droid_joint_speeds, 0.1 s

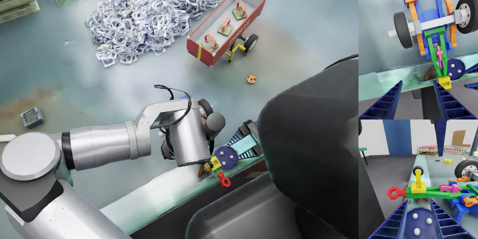R joints -12 -48 43 -73 -144 71 138, 197 -91 75, -4 100 -8, 100 4 0, 42. L joints -87 46 -84 -127 70 76 -5, 258 41 143, 15 -8 -99, -19 -98 5, 60. Camera 92 151 918, 31 -17 -94, -48 -88 0

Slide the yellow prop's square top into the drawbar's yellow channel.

[0.00, 0.00, 0.00, 0.00, 0.00, 0.00, 0.00, 0.59, 0.08, -0.69, 0.31, 0.74, 0.39, 0.42, -0.29, 0.42]
